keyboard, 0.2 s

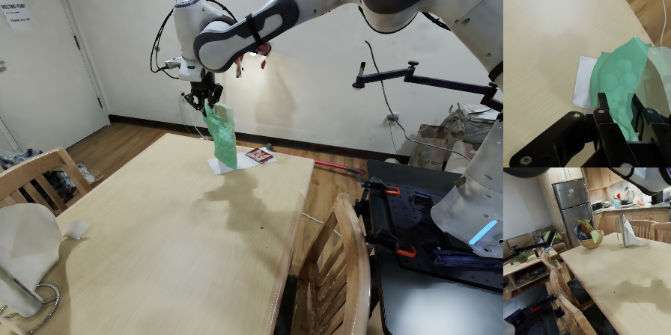R -157 355 830, 1 96 27, 83 -16 54, 25. Camera 596, 0 59 81, 100 0 0

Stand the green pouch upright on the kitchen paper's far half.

> x25
